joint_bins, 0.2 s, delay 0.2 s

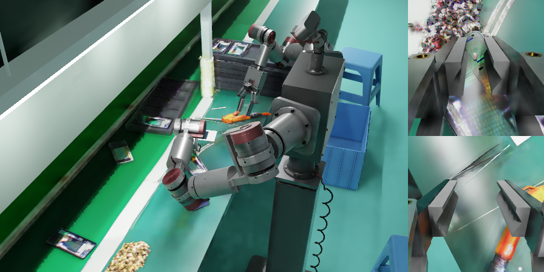R joints 137 -39 -96 -123 91 115 4, 276 -294 102, 18 38 -91, 91 -42 0, 39. L joints 31 79 -24 -82 -59 57 1, 412 -8 36, 13 -63 -76, -98 -19 -1, 15. Camera -254 1518 1251, 31 -77 -56, -93 -37 0

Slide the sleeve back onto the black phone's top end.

128 128 128 128 128 128 128 122 128 128 128 129 128 128 129 45
